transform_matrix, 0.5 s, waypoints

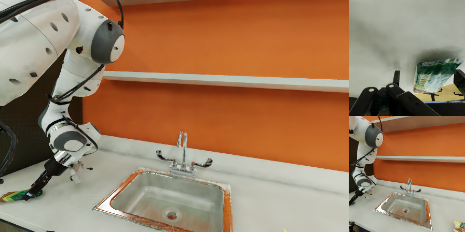R 337 334 13, -42 55 -73, -79 -61 0, 75. Camera -94 -351 441, 95 27 -16, 28 -96 6
matrix: 0.442 -0.795 -0.416 0.337 -0.575 -0.607 0.548 0.334 -0.688 -0.003 -0.726 0.013; gripper: 0.075

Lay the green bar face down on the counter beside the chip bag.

matrix: 0.446 -0.801 -0.399 0.340 -0.595 -0.598 0.537 0.322 -0.669 -0.002 -0.743 0.016
